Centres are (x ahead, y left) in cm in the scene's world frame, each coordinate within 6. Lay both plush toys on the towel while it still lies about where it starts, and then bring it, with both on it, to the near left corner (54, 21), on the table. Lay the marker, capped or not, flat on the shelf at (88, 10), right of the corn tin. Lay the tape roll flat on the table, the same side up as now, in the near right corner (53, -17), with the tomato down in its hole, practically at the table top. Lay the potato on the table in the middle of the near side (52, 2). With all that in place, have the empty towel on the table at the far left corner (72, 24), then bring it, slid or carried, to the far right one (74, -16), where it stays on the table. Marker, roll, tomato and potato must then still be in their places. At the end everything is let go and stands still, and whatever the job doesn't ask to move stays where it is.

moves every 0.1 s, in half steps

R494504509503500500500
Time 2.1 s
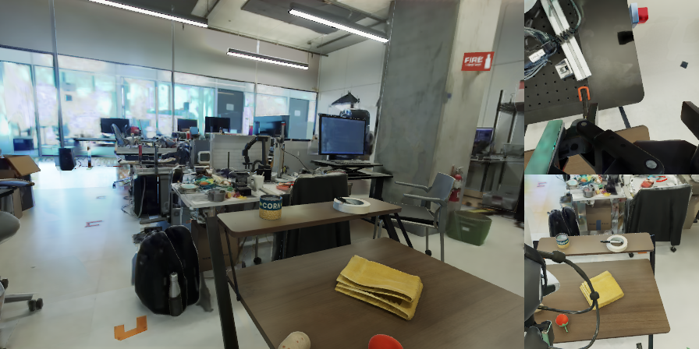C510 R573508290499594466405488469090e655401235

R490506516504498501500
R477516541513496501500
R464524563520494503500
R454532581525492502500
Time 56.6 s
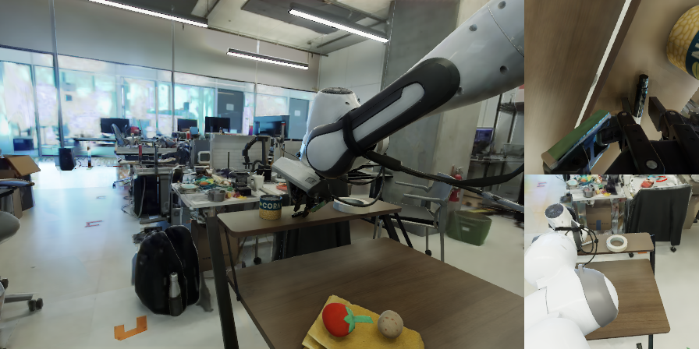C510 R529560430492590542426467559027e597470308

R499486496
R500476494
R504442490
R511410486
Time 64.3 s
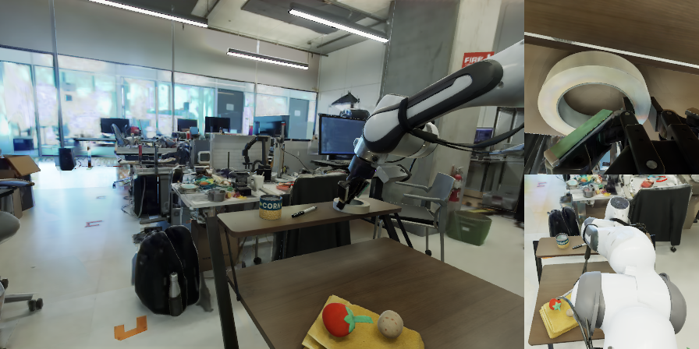C510 R564560448477593528423500437022e625470324

R501506501
R503506500
R503506500
R503506500
R503506500
R501506499
R501506499
R503506497
R503494497
R503484497
R507452493
R511420489
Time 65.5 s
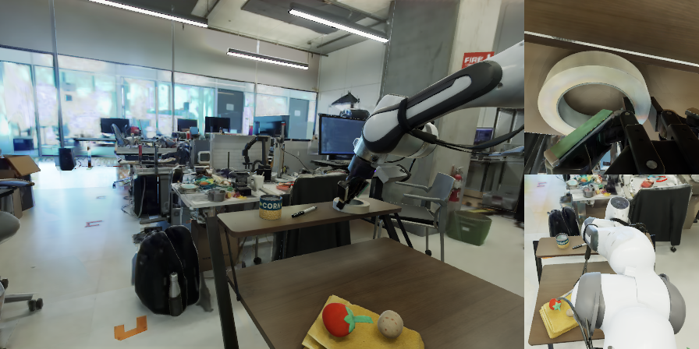C510 R564559449477593529423500437022e626469324

R531418466499510499490
R550422440499522499490
R560438427497528500490
R570454411499532501490
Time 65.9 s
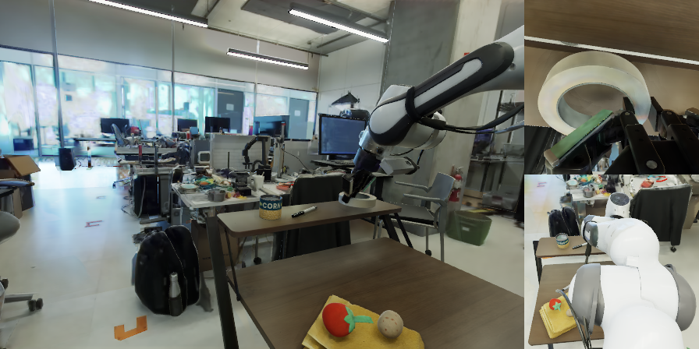C510 R568554446480593530419501442022e627459322

R575466400499534501490
R578472391499536501490
R562470407499530501490
R560468404500530503490
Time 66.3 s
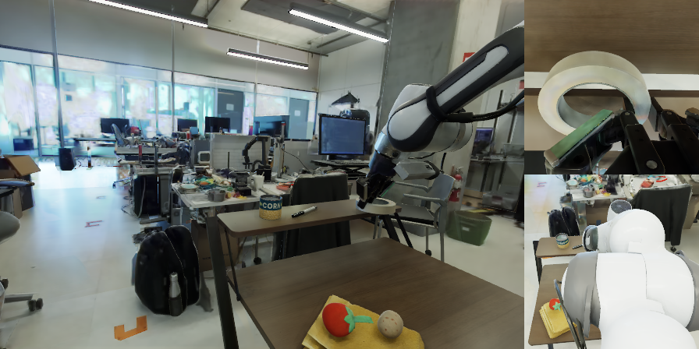C510 R578555437485594532411502453022e629447318

R561468403501532504490
R567472397501536504490
R553470412501528504490
R554476413501530504490
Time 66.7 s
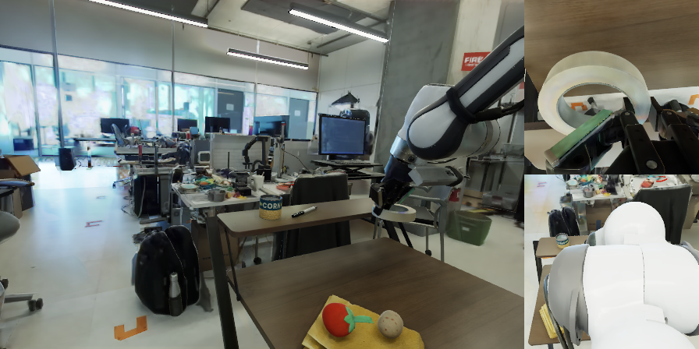C510 R586557428490594533406502465022e629438313

R557482413503534506490
R561488411503536506490
R562498410503542506490
R562504410503546506490
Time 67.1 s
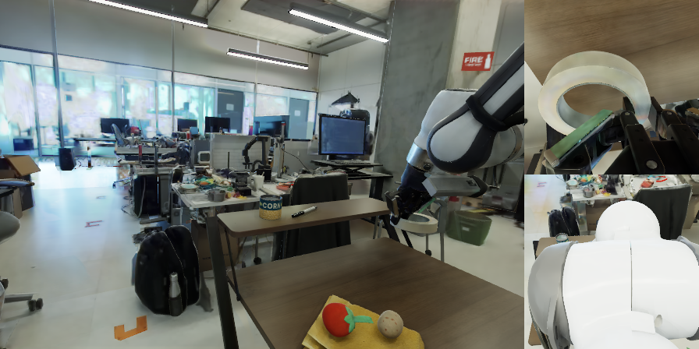C510 R595561419496594534402503481022e627434309

R551500422503542506490
R548506424504542507490
R549510427504542507490
R549512433503540508490
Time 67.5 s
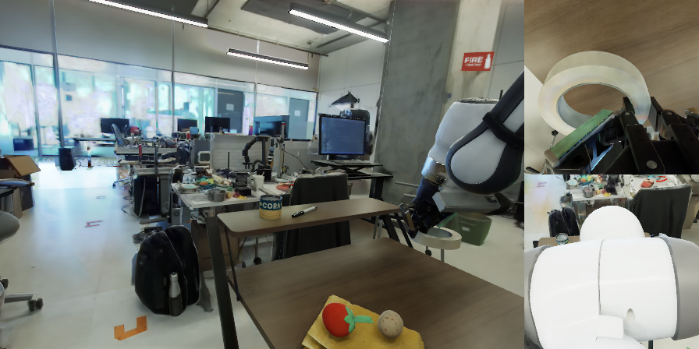C510 R604567411504594535400504499022e622433306

R550518434503542508490
R551526436506544508490
R549526441506542508490
R547534440506544508490
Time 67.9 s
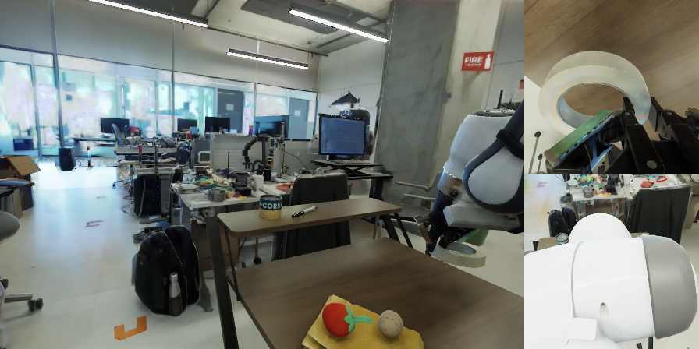C510 R612573404510594534402504517022e617433304

R550540440504544507490
R545532448506540506490
R536528457506538506490
R526522464506536506490
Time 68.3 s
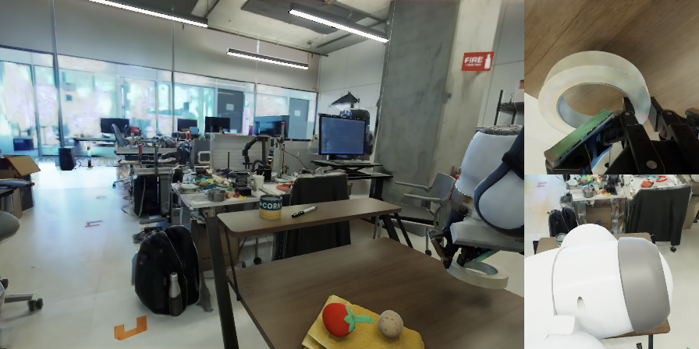C510 R620580398516593532406504534022e612437304

R519526469506528506490
R515530473506520506490
R511524477506512506490
R507524482504510507490
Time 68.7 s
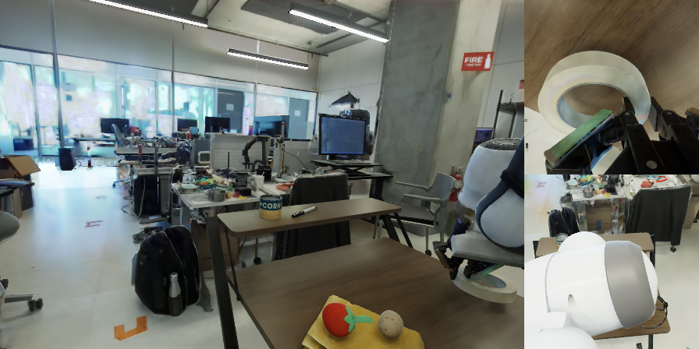C510 R622586395519593531408505540022e609441305

R503520486506508508490
R498518487504508510490
R496516490504508510490
R494510492504508510490
